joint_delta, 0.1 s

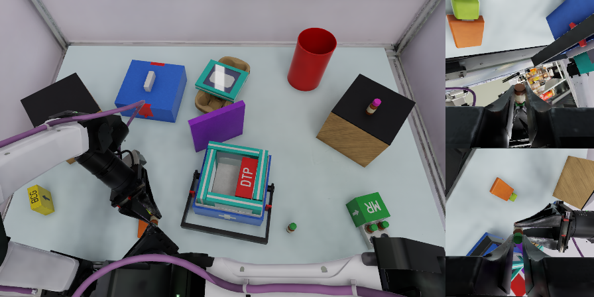R joints 89 108 80 -26 24 -59, 99 152 129, 41 53 -74, 47 57 67, 14. L joints -11 93 52 -68 36 -30, 141 163 101, -36 -54 -76, 50 -80 33, 16. Camera 0 -2 707, 45 2 -89, 2 -100 -1

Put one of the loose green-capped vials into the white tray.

R500500500500500499486 L500500500500500500519
